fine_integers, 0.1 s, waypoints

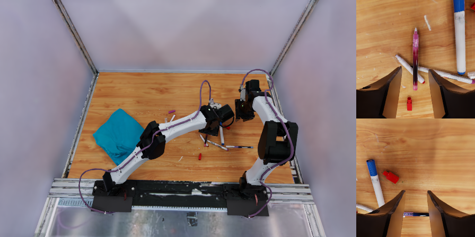R 351 -312 78, 33 3 -95, 1 -100 -3, 33. L 281 -140 61, 42 -7 -90, -19 -98 -1, 41. Camera -178 -12 970, 51 3 -86, 3 -100 -1
35127,-31157,7817,-30682,-137,-5133,3251,28102,-14027,6051,30211,-3019,6813,4104

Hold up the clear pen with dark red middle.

35061,-31110,7841,-30659,-276,-5173,3292,28294,-14238,6554,30079,-2880,6899,4190
